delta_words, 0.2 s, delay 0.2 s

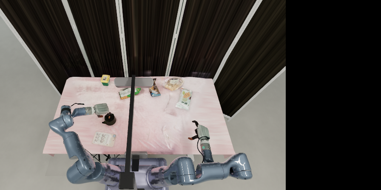R 359 1090 434, -68 58 45, 28 -37 89, 106, tips -36 52 142, -43 149 139, -42 70 87, -53 73 70, -68 73 59. L -276 1140 566, -1 100 0, 95 1 30, 26, tips -5 89 118, 10 112 141, 20 71 92, 35 74 76, 51 71 68. Camera 1247, 1 83 55, 100 -2 0

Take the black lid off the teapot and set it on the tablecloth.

L right 27 down 25 away 8 tipaway 0 close 2t500500501i500501500
